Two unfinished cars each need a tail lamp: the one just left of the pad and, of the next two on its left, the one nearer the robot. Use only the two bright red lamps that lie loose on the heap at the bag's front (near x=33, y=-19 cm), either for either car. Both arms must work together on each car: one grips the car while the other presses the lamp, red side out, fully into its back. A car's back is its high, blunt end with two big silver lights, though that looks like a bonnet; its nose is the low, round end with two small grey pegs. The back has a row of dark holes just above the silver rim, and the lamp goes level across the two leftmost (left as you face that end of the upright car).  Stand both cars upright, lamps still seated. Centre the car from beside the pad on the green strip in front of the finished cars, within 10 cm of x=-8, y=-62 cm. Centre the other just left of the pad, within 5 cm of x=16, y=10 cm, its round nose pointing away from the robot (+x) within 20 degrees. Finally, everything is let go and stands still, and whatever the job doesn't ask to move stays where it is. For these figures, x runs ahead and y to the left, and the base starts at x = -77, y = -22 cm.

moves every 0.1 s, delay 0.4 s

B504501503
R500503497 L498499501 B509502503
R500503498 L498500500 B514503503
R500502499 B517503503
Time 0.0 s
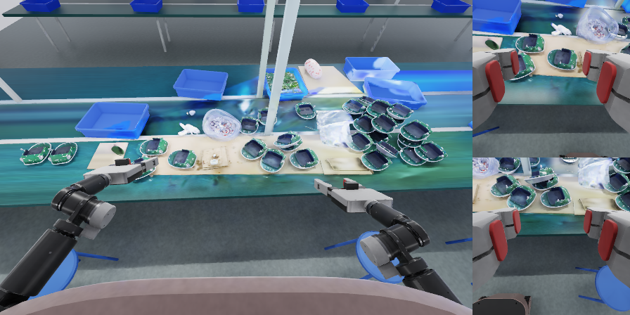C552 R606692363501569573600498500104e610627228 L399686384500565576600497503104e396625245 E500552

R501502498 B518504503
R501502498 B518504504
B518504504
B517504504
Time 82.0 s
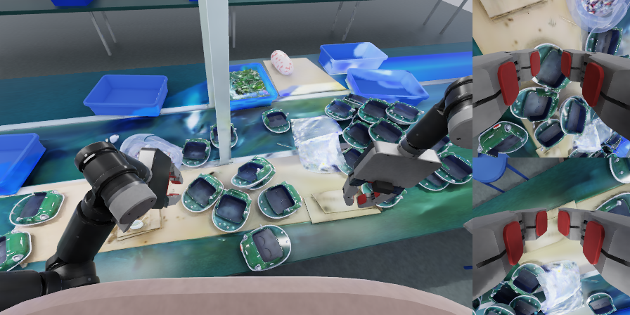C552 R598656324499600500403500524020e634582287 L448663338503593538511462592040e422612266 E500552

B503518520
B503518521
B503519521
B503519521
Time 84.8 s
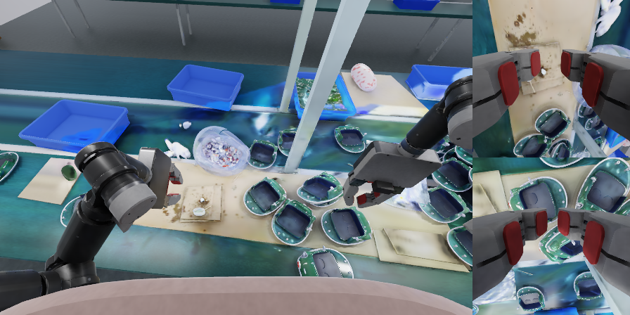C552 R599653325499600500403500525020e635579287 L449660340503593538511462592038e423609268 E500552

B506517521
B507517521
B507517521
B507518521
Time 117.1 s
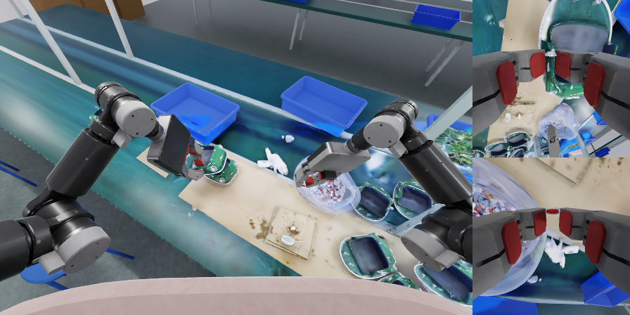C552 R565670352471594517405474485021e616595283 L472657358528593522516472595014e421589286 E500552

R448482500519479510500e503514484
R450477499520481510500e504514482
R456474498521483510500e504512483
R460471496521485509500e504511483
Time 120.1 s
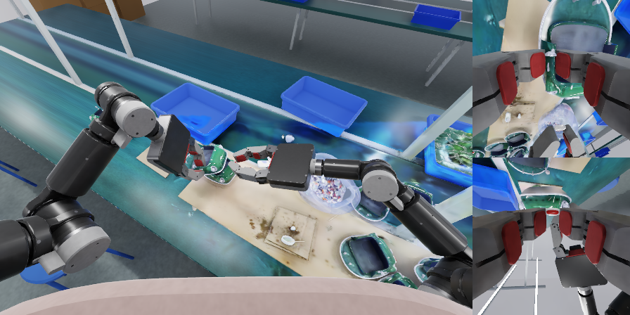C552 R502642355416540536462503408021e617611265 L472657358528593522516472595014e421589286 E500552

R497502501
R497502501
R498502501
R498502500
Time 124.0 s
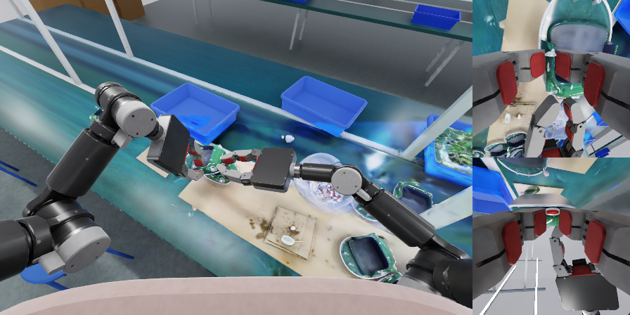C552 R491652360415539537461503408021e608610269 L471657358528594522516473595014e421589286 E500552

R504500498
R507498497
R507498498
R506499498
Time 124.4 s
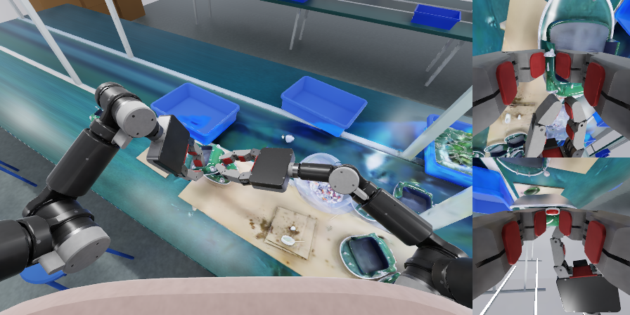C552 R491652361415539537461503408021e607610269 L471657358527594522516473595014e421589286 E500552

R506498498
R507498497
R504499498
R504497498
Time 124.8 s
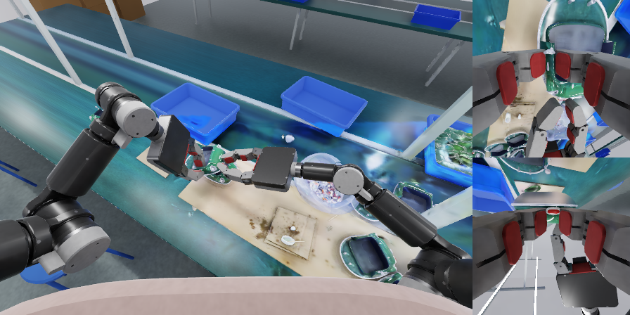C552 R493650360415538537462504408021e609610269 L472657358528593522516473595014e421589286 E500552

R506493498
R507492498
R507491497
R507492497
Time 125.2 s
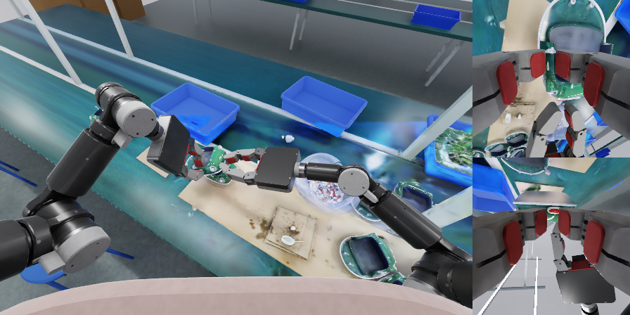C552 R494649359415538537462504408021e611610268 L472657358528593522516473595014e421589286 E500552

R508492497
R505496498
hold
hold
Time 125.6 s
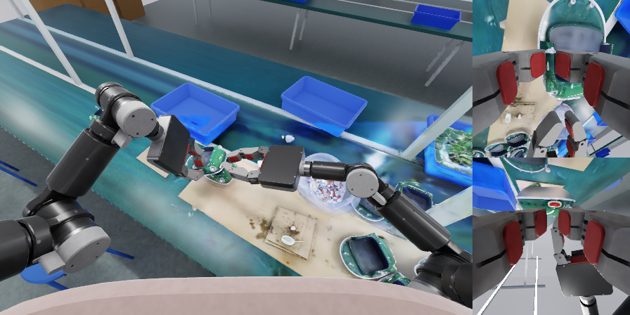C552 R497645358415538537462504408021e613610267 L472657358528593522516473595014e421589286 E500552

hold
R505499499e503501496
R518497495499502501500e513502490
R533494490499503501500e526503482
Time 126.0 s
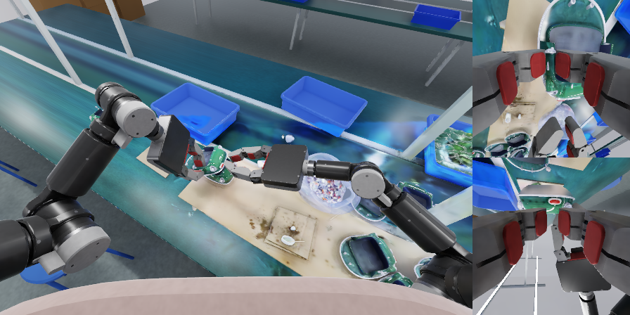C552 R499644357415538537462504408021e616611265 L472657358528593522516473595014e421589286 E500552

R543491484e533501476
R545488478e536497474
R542484474e537494473
R533486470501499499500e533492475
R523489473501498499500e526491481
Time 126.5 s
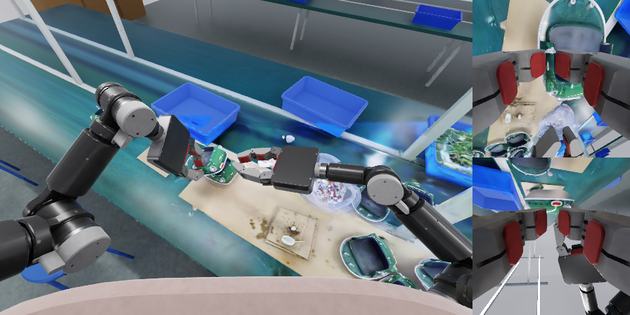C552 R511641353416537539459502409021e624611259 L472657358528593522516473595014e421589286 E500552

R513493482e515493490
R505498493e505497497
hold
hold
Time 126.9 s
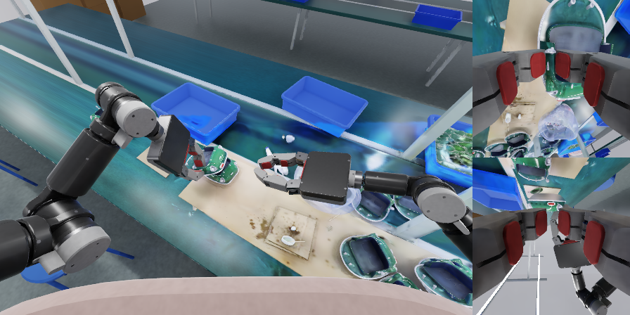C552 R525634341415537538460503408021e636609250 L472657358528593522516473595014e421589286 E500552

hold
hold
B500499495
B498496490
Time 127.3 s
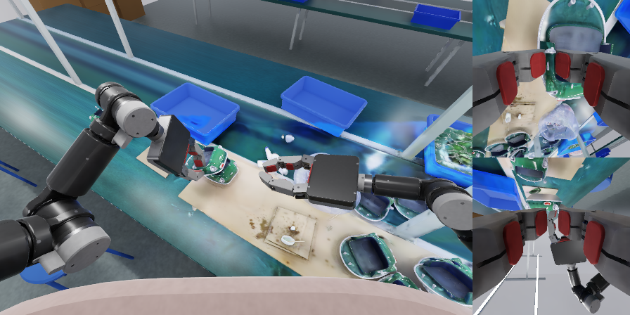C552 R527634340415537538461504408021e640608247 L472657358528593522516473595014e421589286 E500552

B497494485
B496492483
B496491481
B496491480
B496491480
B496491480
B496491480
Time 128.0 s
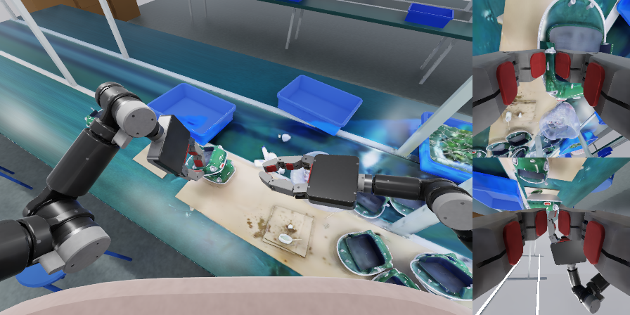C552 R525636340416537539460504408021e636610247 L470659358528593522517473595014e418590287 E500552

B496491480
B496491480
B496491480
B496491480
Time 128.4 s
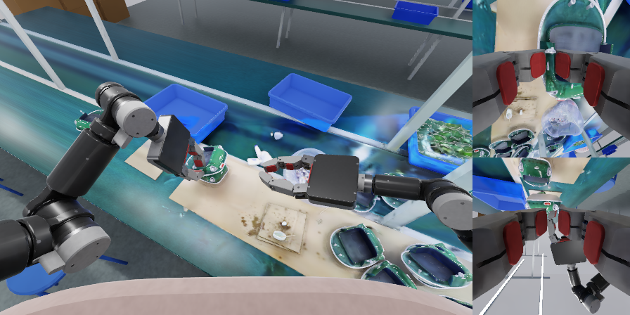C552 R525635340416537538460504408021e637609247 L470658359528593522517473595014e419590287 E500552

B496491480
B496491480
B496491480
B497491480
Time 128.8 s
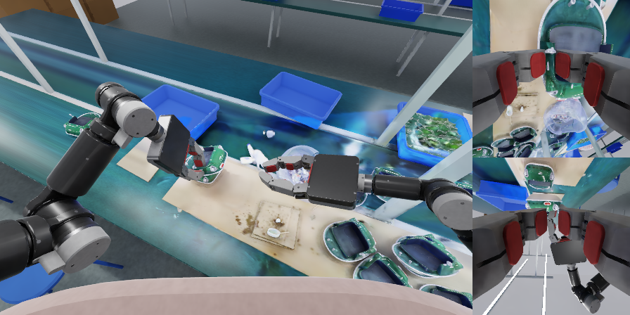C552 R525634341416537538460504408021e637608249 L470658360528593522517473595014e419589288 E500552

B497491480
B497491480
B497491480
B497490480
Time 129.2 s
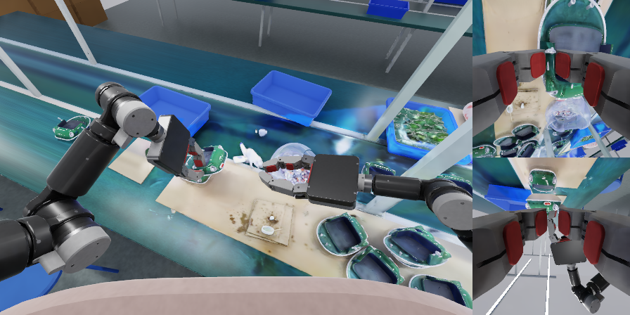C552 R521635341415537537461504408021e634609249 L466658359528593522516473595014e415590287 E500552

B497490480
B497490480
B497490480
B497491480
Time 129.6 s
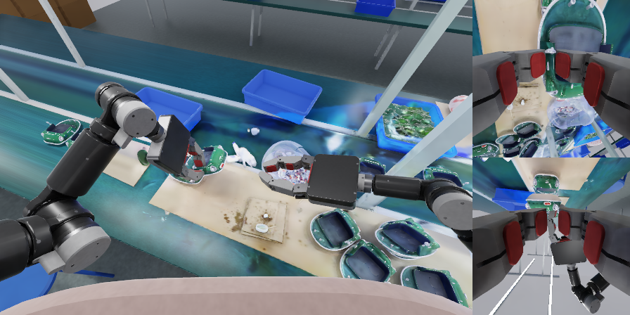C552 R524634338415537538461504408021e637608246 L469657356528593522516473595014e418589284 E500552

B497490480
B497490480
B498490480
B498490480
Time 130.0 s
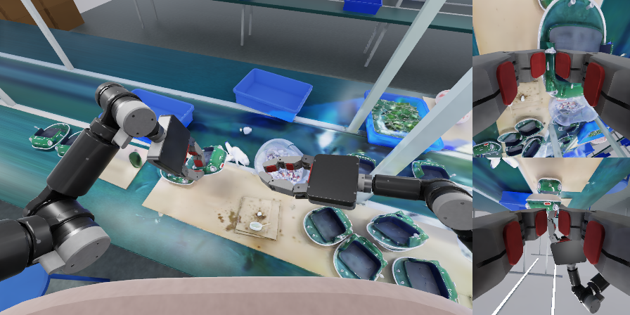C552 R524634344416537538460504408021e636608251 L469658362528593522517473595014e417589291 E500552

B498491480
B498491480
B498491480
B498493485
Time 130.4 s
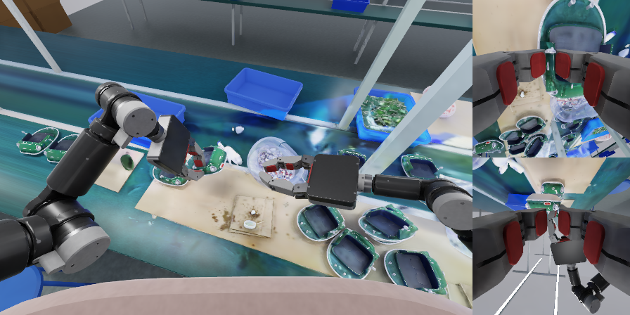C552 R530638339415537538461504408021e643612247 L475661357528593522516473595014e424593285 E500552

B499495490
B500497495
hold
hold
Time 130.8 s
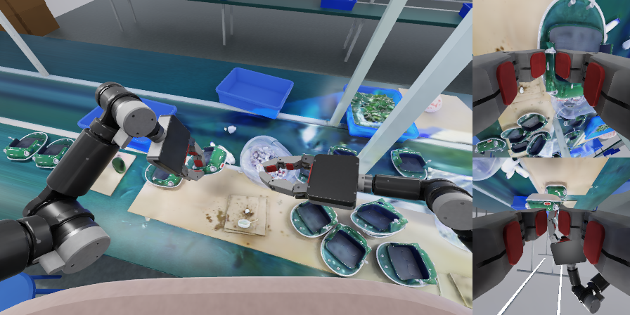C552 R524636340415537538461504408021e637610248 L470659358528593522517473595014e418590286 E500552

hold
hold
Le501501499
L499501500501502501500e500501499
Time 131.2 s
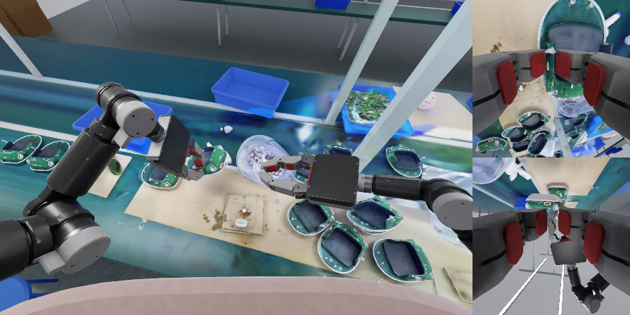C553 R521638338415537538461504408021e634612246 L466662356528593522516473595014e415593285 E500552

L498503500501504501500e500502499
L496504500501506501500e500501499
L495504501502508502500e500502499
L494505501502509502500e500502498
L493506500503511502500e499502498
L492507500503512503500e499503498
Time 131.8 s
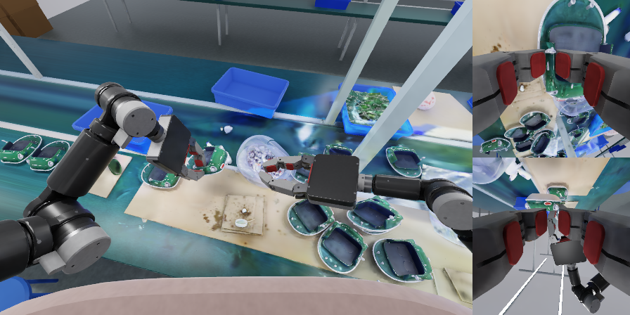C553 R521638338415537538461504408021e634612246 L466662357529593522522471593014e415593284 E500552

L492509499503513503500e500501498
L492509499503514503500e500502498
L490510498503515503500e500501498
L490510498503516503500e500502498
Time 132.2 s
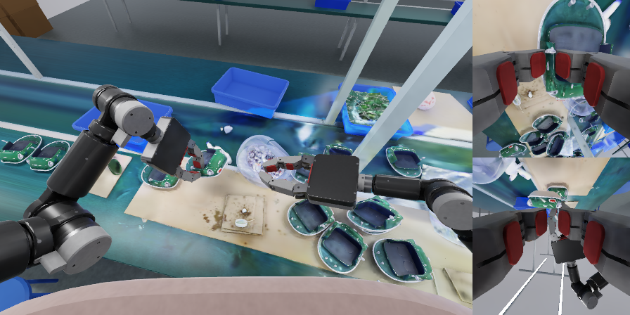C553 R521638338415537538461504408021e634612246 L463665356529594521538469587014e415594284 E500552

L491511498503517503500e500501498
L490512497503517503500e500502498
L490512496503517502500e500503497
L491512495504518502500e500504496
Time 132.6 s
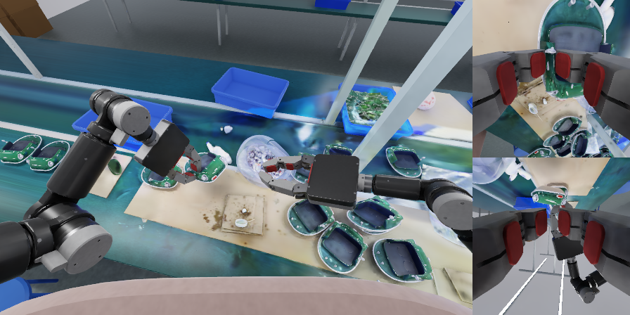C553 R521638338415537538461504408021e634612246 L459669356529594518559468574014e415595283 E500552

L491512494504518502500e500504496
L492512494503517502500e500502497
L492512494503517502500e500502498
L492512493503517502500e500503497
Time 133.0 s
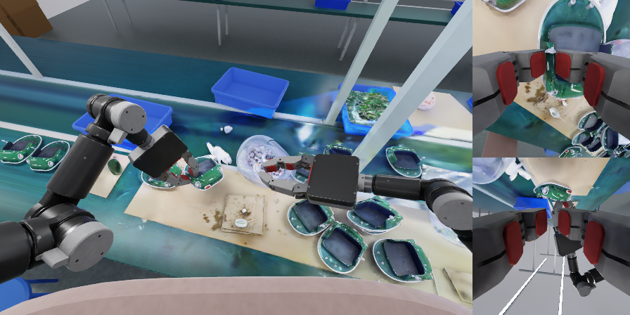C553 R521638338415537538461504408021e634612246 L454674354529594515578467554014e415596282 E500552

L493512493503516502500e501503497
L493511493503515501500e501503496
L494510492503514501500e500503497
L495510493503513501500e500503497
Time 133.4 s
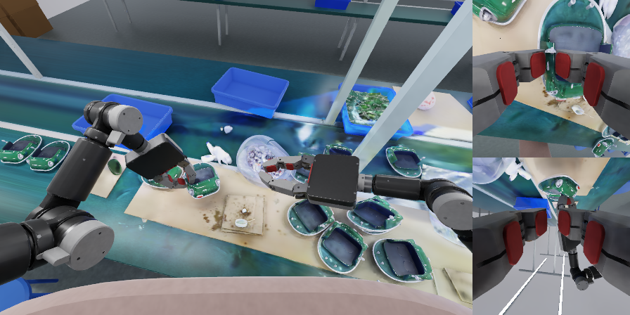C553 R521638338415537538461504408021e634612246 L451679352530594512590467529014e415597281 E500552

L495509493502512501500e500501498
L496507494502511500500e500500499
L497506495502509500500e501501499
L498505496501507500500e501501499
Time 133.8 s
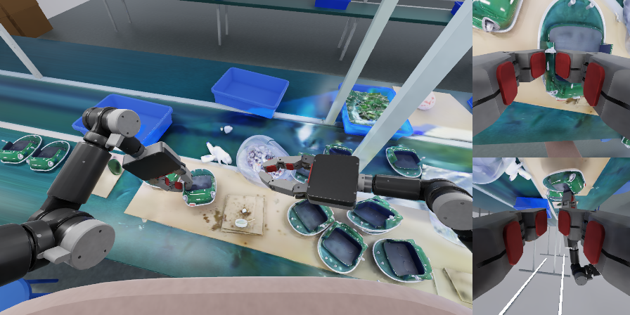C553 R521638338415537538461504408021e634612246 L449684349531595510595468507014e415598280 E500552

L499504497501505500500e500500500
L499502499e500501499
L499502499e500500500
hold
